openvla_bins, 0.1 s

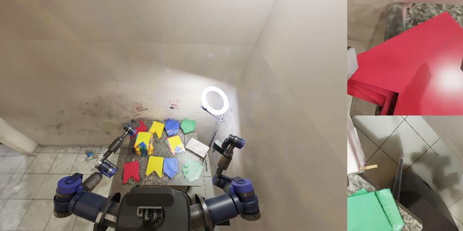R 393 350 1242, -2 61 79, 70 58 -43, 90. L -425 96 1536, -4 -1 100, 100 -2 4, 84. Camera 1356, 2 -63 -78

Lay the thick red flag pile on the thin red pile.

128 128 128 128 128 128 254 124 129 126 125 131 134 237
